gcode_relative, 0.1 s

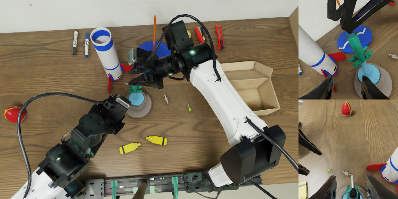R 331 13 282, -1 87 -50, 100 0 -1, 31. L 267 62 251, 82 -40 -42, -55 -76 -35, 27. Camera 54 -25 835, 34 -2 -94, -7 -100 0

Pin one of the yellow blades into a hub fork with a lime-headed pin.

T1 G91 G1 X1.3 Y-5.4 Z4.4 A0.0 B-0.2 C0.0 S30.7
T2 G91 G1 X0.0 Y0.0 Z0.0 A0.0 B0.0 C0.0 S28.2
